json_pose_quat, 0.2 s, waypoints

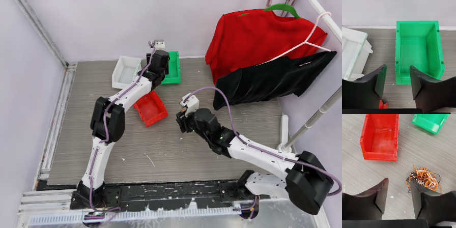R 287 -66 145, 77 50 -40, 55 -83 2, 43. L 587 32 126, 90 2 -44, 2 -100 -2, 46. Camera -108 -10 902, 48 -1 -88, -5 -100 -1
{"right": {"position": [0.287, -0.066, 0.145], "rotation": [0.150, -0.799, -0.246, -0.527], "gripper": 0.043}, "left": {"position": [0.587, 0.032, 0.126], "rotation": [0.013, -0.848, -0.002, -0.530], "gripper": 0.046}}

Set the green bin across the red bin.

{"right": {"position": [0.289, -0.067, 0.145], "rotation": [0.150, -0.799, -0.242, -0.530], "gripper": 0.044}, "left": {"position": [0.621, 0.030, 0.078], "rotation": [0.011, -0.847, -0.001, -0.532], "gripper": 0.045}}
